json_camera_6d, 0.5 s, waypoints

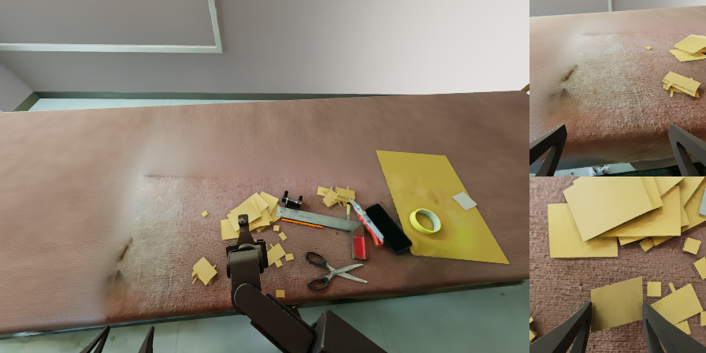R -48 220 583, -4 18 98, 99 -11 6, 49. L -316 362 453, -1 -59 81, 100 3 3, 99. Camera 658, 1 -55 -84
{"right": {"position": [-0.048, 0.220, 0.583], "rotation": [-0.123, -0.977, 0.173, 0.991, -0.113, 0.064], "gripper": 0.049}, "left": {"position": [-0.316, 0.362, 0.453], "rotation": [0.045, -0.808, -0.587, 0.999, 0.031, 0.034], "gripper": 0.099}}

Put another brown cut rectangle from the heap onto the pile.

{"right": {"position": [-0.136, 0.237, 0.548], "rotation": [-0.531, -0.846, 0.049, 0.809, -0.489, 0.326], "gripper": 0.044}, "left": {"position": [-0.316, 0.362, 0.453], "rotation": [0.045, -0.808, -0.587, 0.999, 0.031, 0.034], "gripper": 0.099}}
